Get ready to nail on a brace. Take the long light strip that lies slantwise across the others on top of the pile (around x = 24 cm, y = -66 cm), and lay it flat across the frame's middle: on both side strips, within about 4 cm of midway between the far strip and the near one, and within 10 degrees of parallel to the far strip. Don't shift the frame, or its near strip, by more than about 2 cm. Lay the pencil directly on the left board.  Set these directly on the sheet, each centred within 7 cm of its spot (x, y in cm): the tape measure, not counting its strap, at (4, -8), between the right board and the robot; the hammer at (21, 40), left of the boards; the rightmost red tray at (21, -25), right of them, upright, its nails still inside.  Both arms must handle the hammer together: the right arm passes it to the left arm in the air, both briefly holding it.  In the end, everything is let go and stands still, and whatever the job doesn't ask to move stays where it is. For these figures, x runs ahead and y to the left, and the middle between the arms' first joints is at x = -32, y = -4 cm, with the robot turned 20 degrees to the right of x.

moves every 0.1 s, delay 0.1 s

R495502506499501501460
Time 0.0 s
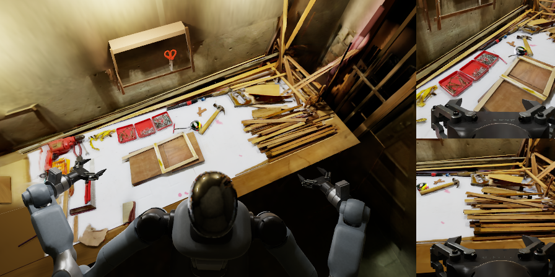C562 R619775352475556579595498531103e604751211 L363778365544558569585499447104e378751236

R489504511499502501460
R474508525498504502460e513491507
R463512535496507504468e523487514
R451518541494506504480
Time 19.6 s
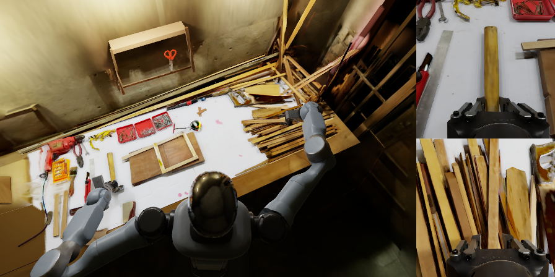C562 R613821452476589540495458591037e611718342 L359836359484582555595499530025e372725241

L498500500500500501513
L500503497499500501505
L500503497
L501503497
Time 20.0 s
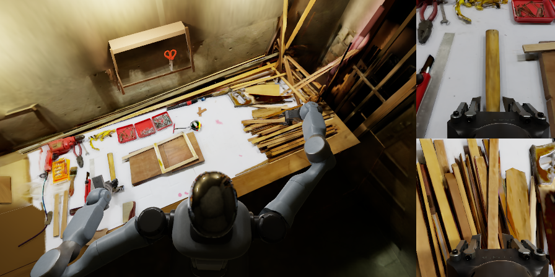C562 R612821452476589540494458591037e611718342 L358835360482581556595499531039e372725241

L501502498
L501502498
L501502499
hold
hold
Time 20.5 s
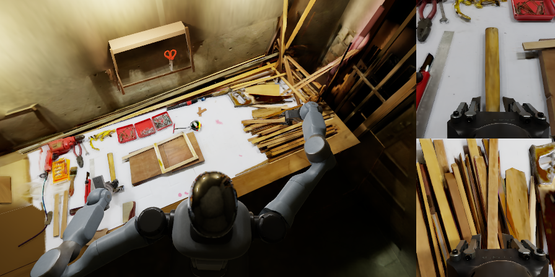C562 R612821452476589540495458591037e611718342 L359836359482582555595500531039e372725241

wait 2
L500493499
L500485498
L500466497501503500500
L501453497502505500500
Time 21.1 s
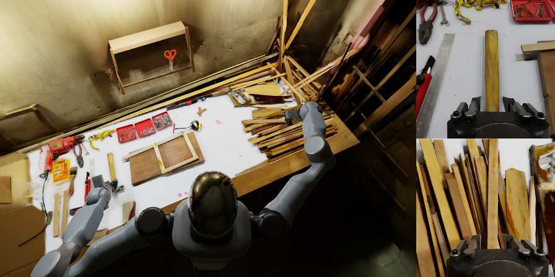C562 R612821452476589540495458591037e611718342 L359832359483582555596500529039e373725239

L507449509504513501486
L516452521505520501486
L525471536505521501490
L530490546505519502500
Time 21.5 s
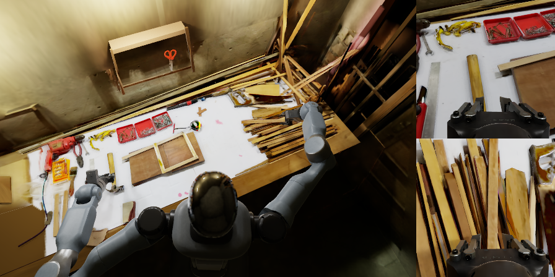C562 R612821452476589540495458591037e611718342 L364813365495579562600500508027e376722235

L538500553505520501500
L536500552505520501500
L534500552505520501500
L534500553505520501500
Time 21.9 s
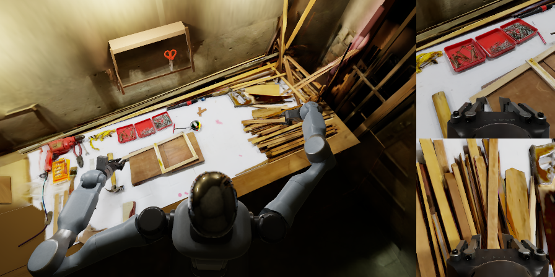C562 R612821452476589540495458591037e611718342 L380812387513574566598502478026e367724252

L533502553502520503500
L532503553500521504500
L533502555499523505500
L530503554498523506500
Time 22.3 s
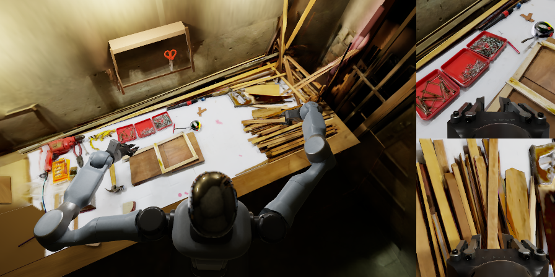C562 R612821452476589540495458591037e611718342 L396814408531574560585506448026e362726278

L530504556497523506500
L530504556497522506500
L529506556497522507500
L528509554498523507500e541495584
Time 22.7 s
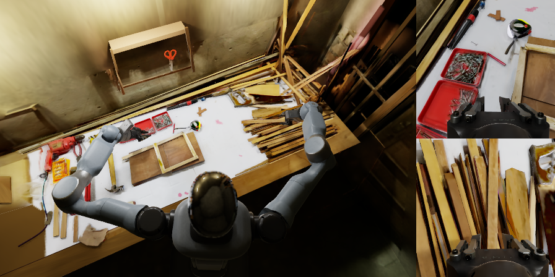C562 R612821452476589540495458591037e611718342 L412816430543580542560509421026e366729310

L523520545499514505500e540498567
L515528536499505504500
L509526520
L506520510
